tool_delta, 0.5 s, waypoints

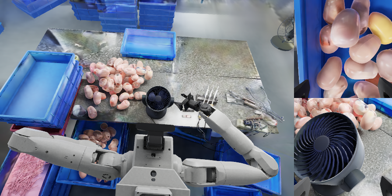R 251 992 564, -66 43 62, 68 -1 74, 83. L -327 1347 200, 0 99 -17, -100 0 4, 81. Camera 1304, 2 87 50, 100 -2 0

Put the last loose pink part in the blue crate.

R500500500500500500501 L488505486499500500503
